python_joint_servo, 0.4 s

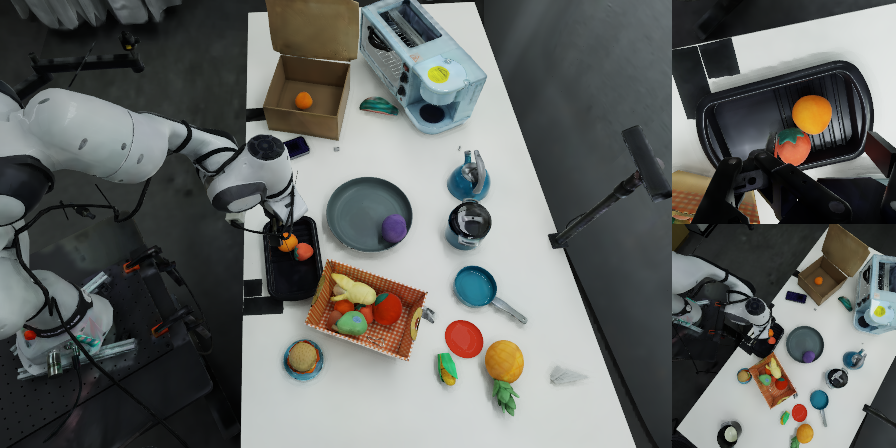R joints -15 16 7 -130 -3 146 33, 528 -71 119, -2 0 -100, 61 79 -1, 84. Camera 364 -575 1122, 26 39 -89, 84 -54 1
arm.servo_j([-0.257, 0.283, 0.118, -2.270, -0.047, 2.544, 0.572])
arm.gripper.move(0.084)

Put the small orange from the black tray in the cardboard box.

arm.servo_j([-0.223, 0.495, 0.083, -2.236, -0.087, 2.731, 0.601])
arm.gripper.move(0.085)
